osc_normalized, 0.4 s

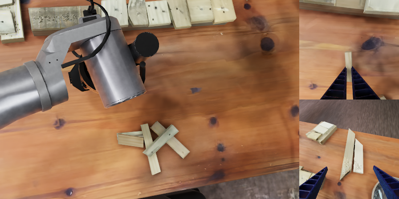R 533 -321 189, 76 21 -61, 27 -96 1, 103. L 349 108 36, 16 -1 -99, 8 -100 2, 12. Camera 186 162 844, 12 -18 -98, -15 -97 16

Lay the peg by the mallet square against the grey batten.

[0.000, 0.000, 0.000, 0.000, 0.000, 0.000, -1.00, 0.038, 0.012, -0.029, 0.030, -0.018, -0.201, 1.00]
